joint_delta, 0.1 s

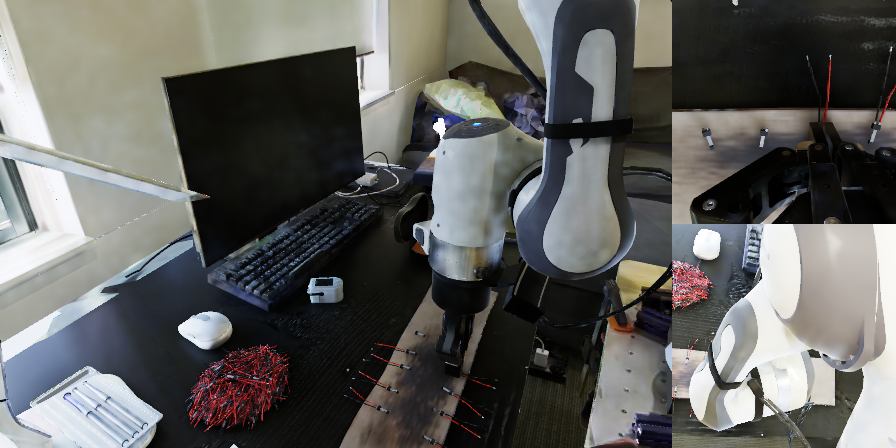R joints 19 17 -1 -166 -4 183 18, 308 104 19, 0 0 -100, -9 100 0, 5. Camera 158 611 497, 50 -75 -44, -84 -54 -5

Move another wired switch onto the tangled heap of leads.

R497467504490500476500495
